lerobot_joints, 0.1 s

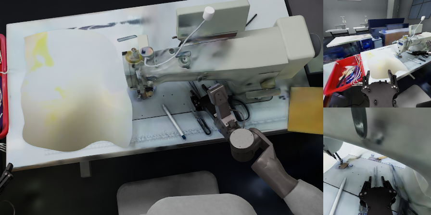R joints -10 37 -29 -112 30 20 -17, 447 -138 27, 84 30 -45, 34 -94 0, 37. L joints 50 16 -70 -123 -39 20 -66, 260 440 240, 89 -36 -27, -37 -93 -1, 70. Camera 110 39 1057, 28 -4 -96, -15 -99 0
{"right_j1.pos": -9.5, "right_j2.pos": 37.0, "right_j3.pos": -28.5, "right_j4.pos": -112.2, "right_j5.pos": 30.5, "right_j6.pos": 20.0, "right_j7.pos": -17.4, "right_grip.pos": 53, "left_j1.pos": 50.5, "left_j2.pos": 16.0, "left_j3.pos": -70.2, "left_j4.pos": -123.0, "left_j5.pos": -38.5, "left_j6.pos": 20.4, "left_j7.pos": -65.9, "left_grip.pos": 100}

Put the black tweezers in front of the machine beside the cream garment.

{"right_j1.pos": -9.6, "right_j2.pos": 36.8, "right_j3.pos": -28.8, "right_j4.pos": -111.5, "right_j5.pos": 30.1, "right_j6.pos": 19.4, "right_j7.pos": -17.3, "right_grip.pos": 29, "left_j1.pos": 50.5, "left_j2.pos": 16.0, "left_j3.pos": -70.2, "left_j4.pos": -123.0, "left_j5.pos": -38.5, "left_j6.pos": 20.4, "left_j7.pos": -65.9, "left_grip.pos": 100}
